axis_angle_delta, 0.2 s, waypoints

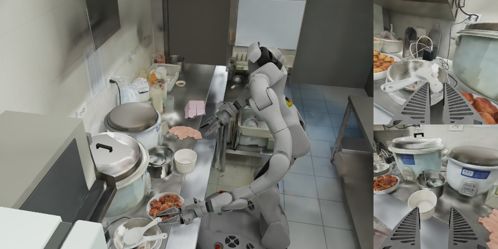R 273 -94 222, 74 35 -58, 43 -90 1, 74. L 422 528 106, 93 23 -27, 29 -94 18, 32. Camera 134 1563 1402, 12 -82 -56, -99 -15 0

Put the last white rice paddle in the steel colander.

right position: 0.0 0.0 0.0; rotation: 0.06 -0.86 0.51 0.2; gripper: 7.4
left position: 0.2 0.2 -0.1; rotation: -0.01 -0.71 0.71 0.7; gripper: 4.8
